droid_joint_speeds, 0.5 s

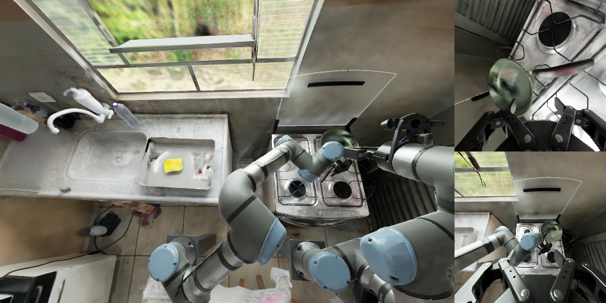R joints -72 -52 -111 -78 82 16, 369 -362 533, 49 1 -87, -1 -100 -1, 87. L joints -137 -143 -66 -35 88 94, 498 -447 130, 26 -33 -90, -56 71 -43, 88. Camera 145 -1 1083, 37 9 -93, 3 -100 -8

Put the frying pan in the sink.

[0.00, 0.00, 0.00, 0.00, 0.00, 0.00, 0.01, -0.01, -0.11, 0.10, 0.02, 0.00, -0.01, 0.57]
